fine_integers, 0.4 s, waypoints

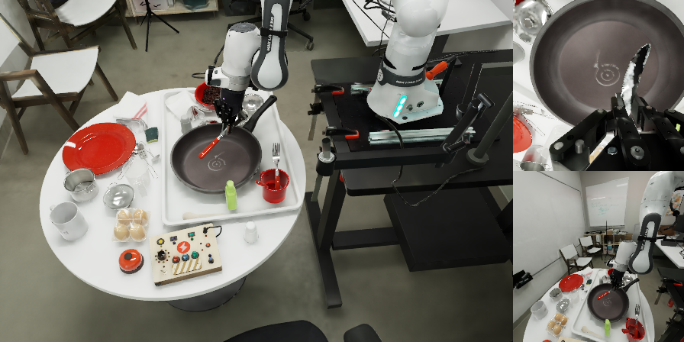R 508 -46 159, 21 15 -97, -69 72 -3, 15. Camera 513 874 1072, -7 -63 -78, -99 12 -1
50761,-4562,15919,-10850,26774,966,1528

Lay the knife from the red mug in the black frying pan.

53323,-5609,8689,-11525,25910,1125,0
